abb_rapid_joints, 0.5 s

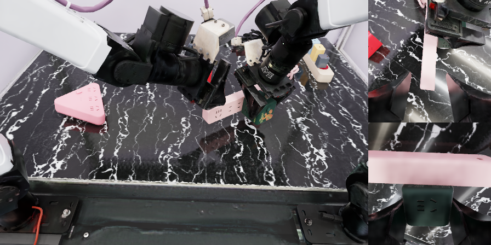R joints 25 88 54 -36 -4 -9, 266 -173 62, 28 21 -94, 57 -82 -1, 57. L joints -56 89 45 17 -2 -1, 248 -51 122, 52 -72 -45, -81 -59 0, 58. Camera -201 4 464, 71 1 -70, 3 -100 1
T_ROB_R: MoveAbsJ [24.9,88.2,53.5,-36.0,-4.3,-9.1], vmax, fine, tool0;
T_ROB_R: g_MoveTo 57.4;
T_ROB_L: MoveAbsJ [-56.3,89.0,44.9,16.6,-1.5,-1.1], vmax, fine, tool0;
T_ROB_L: g_MoveTo 58.0;

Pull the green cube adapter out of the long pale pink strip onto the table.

T_ROB_R: g_MoveTo 45.1;
T_ROB_L: MoveAbsJ [-55.1,104.1,44.8,31.1,2.4,0.3], vmax, fine, tool0;
T_ROB_L: g_MoveTo 57.8;
